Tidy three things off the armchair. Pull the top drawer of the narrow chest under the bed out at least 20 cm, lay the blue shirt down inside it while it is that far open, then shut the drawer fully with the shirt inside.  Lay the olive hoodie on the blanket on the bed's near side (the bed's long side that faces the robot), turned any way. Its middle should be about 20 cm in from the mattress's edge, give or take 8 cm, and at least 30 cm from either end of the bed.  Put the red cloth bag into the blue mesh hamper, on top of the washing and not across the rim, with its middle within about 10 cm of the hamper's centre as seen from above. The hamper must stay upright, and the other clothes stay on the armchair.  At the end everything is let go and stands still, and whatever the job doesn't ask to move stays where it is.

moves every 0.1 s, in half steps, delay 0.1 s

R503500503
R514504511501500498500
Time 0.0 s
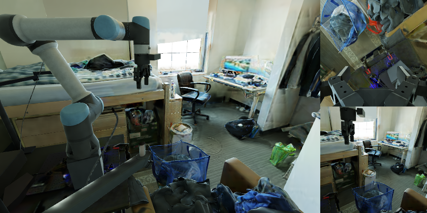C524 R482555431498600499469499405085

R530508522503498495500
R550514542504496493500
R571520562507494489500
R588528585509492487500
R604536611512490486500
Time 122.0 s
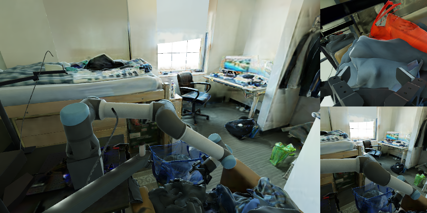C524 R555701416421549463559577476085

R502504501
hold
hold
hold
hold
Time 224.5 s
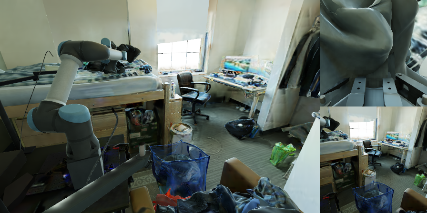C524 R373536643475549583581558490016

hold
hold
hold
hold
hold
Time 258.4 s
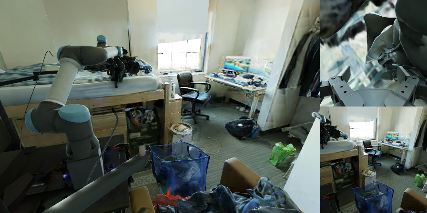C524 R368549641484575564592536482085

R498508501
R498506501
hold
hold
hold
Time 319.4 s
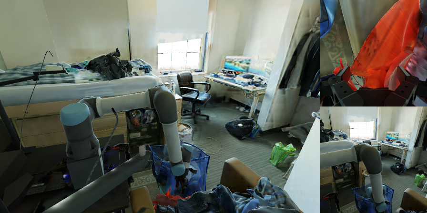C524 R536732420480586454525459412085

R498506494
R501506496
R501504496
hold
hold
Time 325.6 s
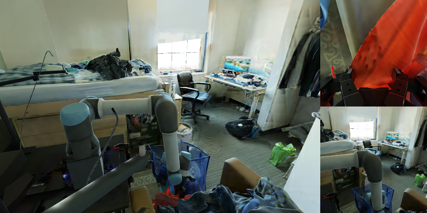C524 R533742414479586454525459412061

R514452519
R515450521
R515448521
R516446520
R516452518
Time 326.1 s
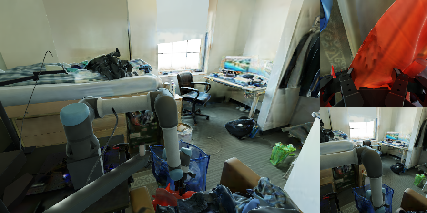C524 R533736417479586454525459412061

R515462514
R514474511
R512482507
R510486505
R509490503
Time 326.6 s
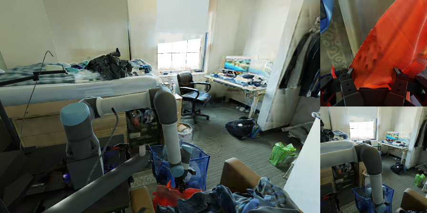C524 R534732418479586454525459412061

R509490503
R509492503
R509494502
R507496502
hold
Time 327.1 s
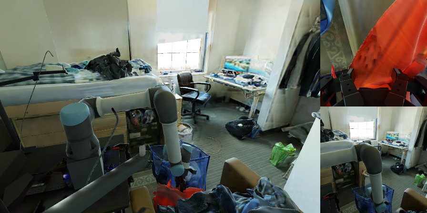C524 R535731419480586454525459412061

hold
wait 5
R501486504502500499490
R512444513508500498490
R527380527514502498490
R536310544522502496490
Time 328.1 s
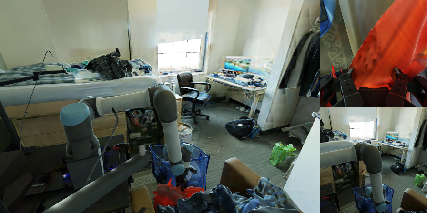C524 R536729420480587455525460412061

R534248557528502496490
R524288547524502497490
R507262552526502496490
R489254553528502496490
R483304541522502496490
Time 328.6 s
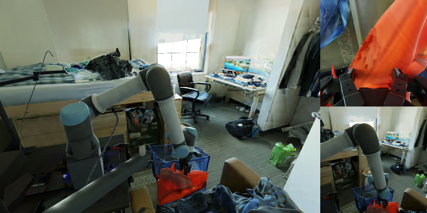C524 R541698427482592466523470407061

R471300542524502495490
R463322536522500496490
R463352530518500497490
R470396519514500498490
R480436510508500500490
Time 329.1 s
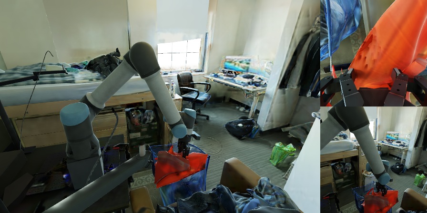C524 R537669434484596477522481404061

R488466503
R494484500
R496492499
R497496497
hold
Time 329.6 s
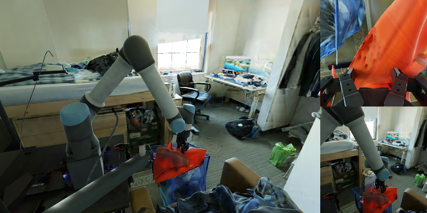C524 R535663435484597480522483404061

hold
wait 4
R506506513502502499490
R518522545505510496490
R531544591509522495490
R543570644515534495490
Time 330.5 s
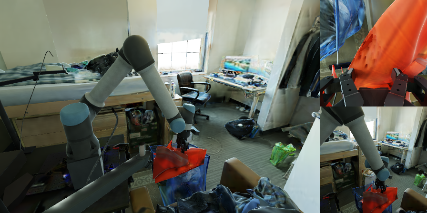C524 R536663436484597481521484403060

R547594693520544496490
R543610729523552499490
R531592687519542501490
R518594695520542503490
R506592690518542505490
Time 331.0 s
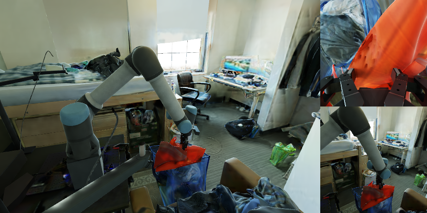C524 R543675462484598494499493400060

R500588682517540508490
R495574652513532509490
R492554607509522508490
R492536565506514505490
R492524536503506503490
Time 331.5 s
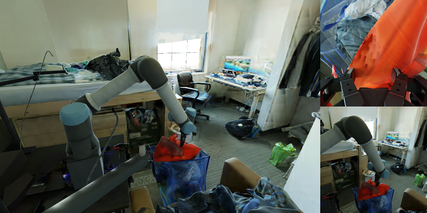C524 R544685485481598505481501402060

R493516519
R495512510
R493510506
R495508504
R496506501
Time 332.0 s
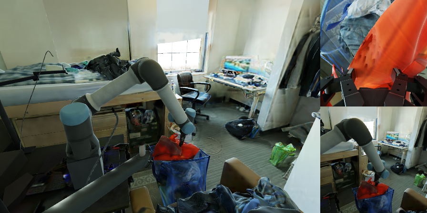C524 R543687489480598506479502402060

R498504501
hold
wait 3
R504508507500512500490
R506516513500524500490
R505522517500530500490
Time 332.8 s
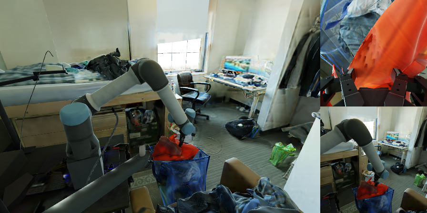C524 R543688489480598506478502402060

R506528521500536500490
R505534524500540500490
R504532522500538500490
R503536518500528500490
R504540513500520500490
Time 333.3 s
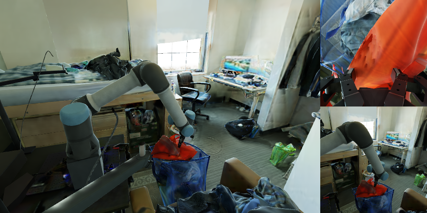C524 R544692492481598509463502407060

R503544510500512500490
R502548506500506500490
R501550504
R499544504
R499546502
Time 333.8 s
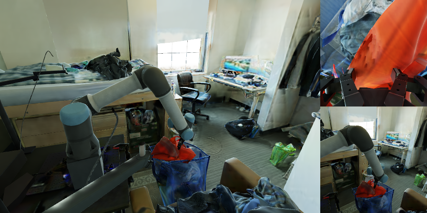C524 R544699493482598511455502411060

R499546502
R499546502
R501546502
R500544500
R500542500
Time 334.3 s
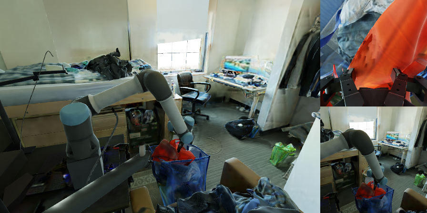C524 R544705494482598511455502411060

R500538500
R498536501
R498534501
R498532499
R498528499
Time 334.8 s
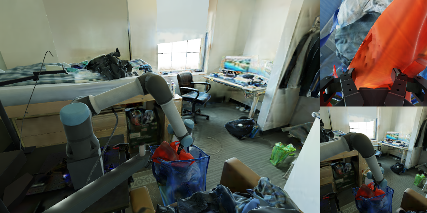C524 R544711494482598511455502411060

R498524499
R498522501
R500520500
R500518500
R500516500
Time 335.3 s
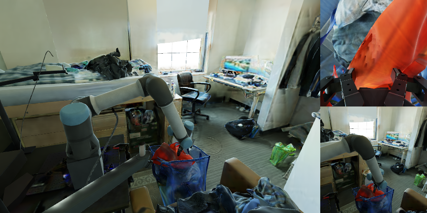C524 R544714494482598511455502411060

R500514500
R500514500
R500512500
R500512500
R500510500
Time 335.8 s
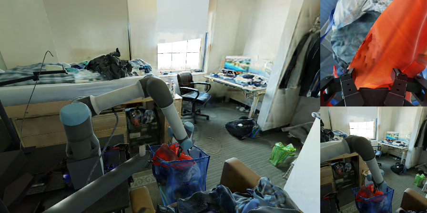C524 R544717494482598511455502411059

R500510500
R500510500
R498508501
R498508501
R498508501
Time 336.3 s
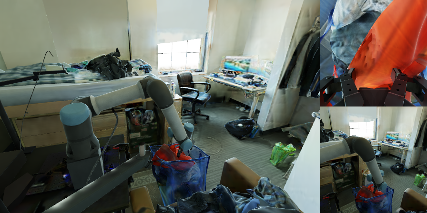C524 R544718494482598511455502411059

R500510500
R500510500
R500510500
R500506500
R500504500
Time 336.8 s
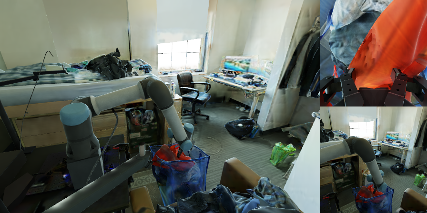C524 R544719494482598511455502411059

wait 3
R499508498
R499514498
R500518500
R500520500
R500522500
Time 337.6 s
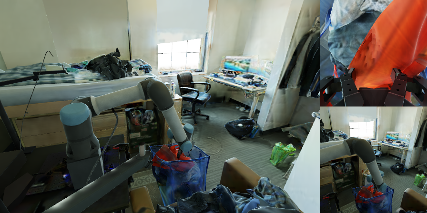C524 R544721494482598511455502411059

R500520500
R500520500
R500518500
R500516500
R500514500
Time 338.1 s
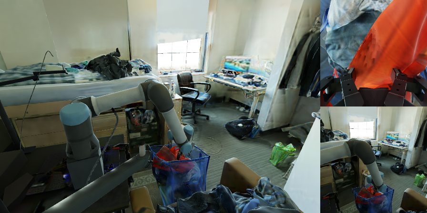C524 R544724494482598511455502411059

R500512500
R500512500
R499512498
R498512499
R498512499
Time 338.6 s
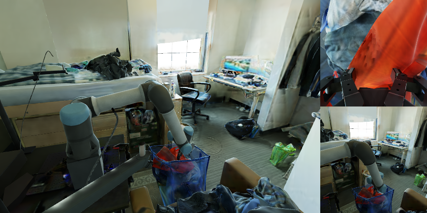C524 R544726494482598511455502411059

R498512499
R498512499
R495512497
R495512497
R495512497
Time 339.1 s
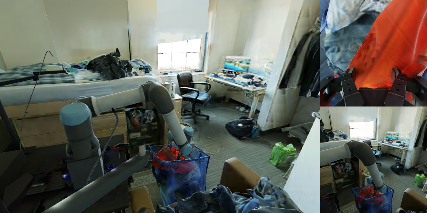C524 R545727494483598511455502411059

R495512497
R495512497
R493514498
R493512498
R493510496
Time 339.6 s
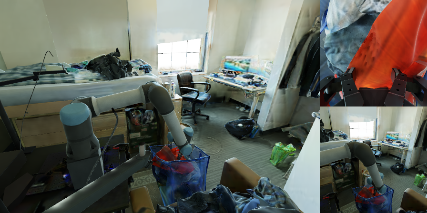C524 R545728494483598511455502411058

R493508496
R493508496
R493508496
R493508496
R491508497
R491506497
R491506497
R491506497
R491506497
R491506497
R491506497
R491506497
R491506497499502502523
R491506497499502502523
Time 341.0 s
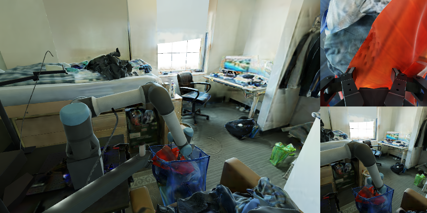C524 R545728494483598511455502411058

R491506497499502502523
R491506497499500502523
R491506497499500502521
R493504498499500502506
R495504497
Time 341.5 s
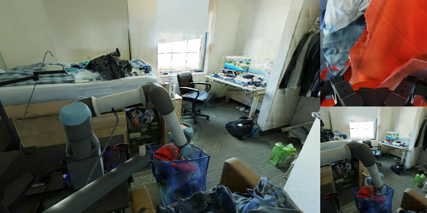C524 R545729494482598511454502411081

R498502499
hold
hold
hold
hold
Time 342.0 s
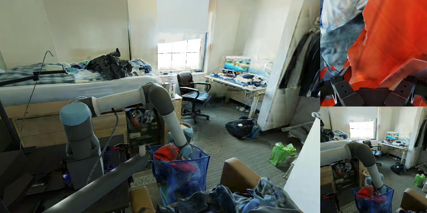C524 R544729494481598510454501411081

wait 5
R504482501
R513436502
R523370501
R532296501
R530234497
R525276495
R513256488
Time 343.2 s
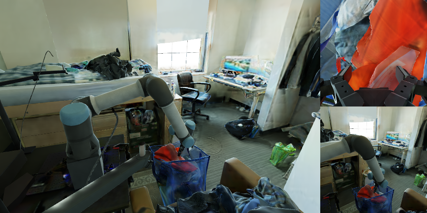C524 R546714494481598510454501411081

R499258484
R490266480
R486304481
R489360484
R493412490
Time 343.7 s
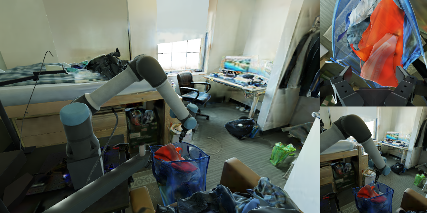C524 R547677492481598510454501411081

R498450492
R500472494
R503482495
R503488497
R501494498
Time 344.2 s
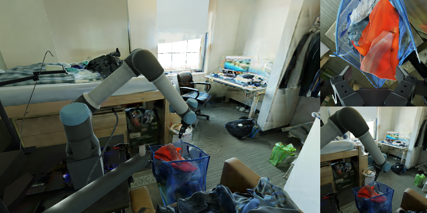C524 R546668491481598510454501411081

hold
hold
hold
hold
hold
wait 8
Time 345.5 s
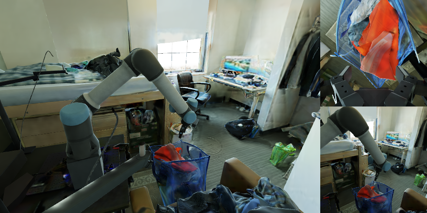C524 R546668491482598511454501411081

hold
hold
hold
hold
hold
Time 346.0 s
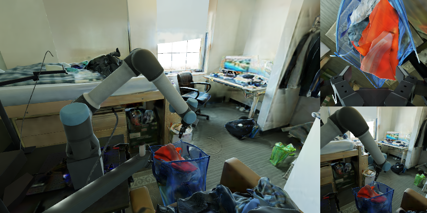C524 R546668491482598511454501411081

hold
hold
hold
hold
hold
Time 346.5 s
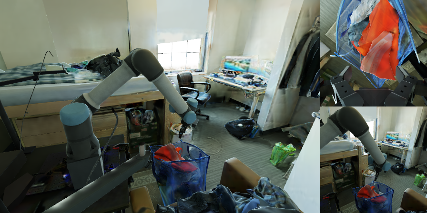C524 R546668491482598511454501411081

done
